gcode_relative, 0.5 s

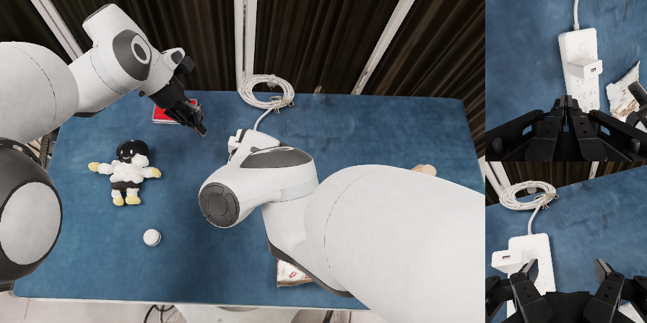R 500 -65 133, 58 -29 -76, -40 -91 4, 70. L 581 106 122, -28 -52 -81, -33 -74 59, 1. Camera 172 -4 855, 40 0 -91, 2 -100 1

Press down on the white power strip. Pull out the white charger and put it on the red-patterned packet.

T1 G91 G1 X22.4 Y53.7 Z-11.0 A3.0 B3.8 C6.5 S69.9
T2 G91 G1 X44.3 Y-34.0 Z-15.8 A-7.1 B0.5 C-7.9 S0.3
